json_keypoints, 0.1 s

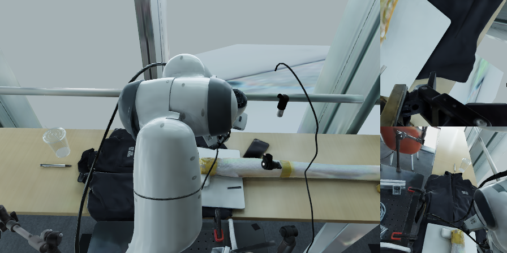R 694 -91 148, 46 18 -87, 71 52 48, 89. Camera -135 -38 978, 71 4 -70, 5 -100 0
{"arm": {"points": [638.8, -112.8, 252.6, 655.3, -118.8, 121.9, 732.4, -62.5, 174.5]}}

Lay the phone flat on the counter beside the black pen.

{"arm": {"points": [647.2, -186.9, 231.5, 657.0, -220.8, 104.5, 726.6, -143.0, 135.9]}}
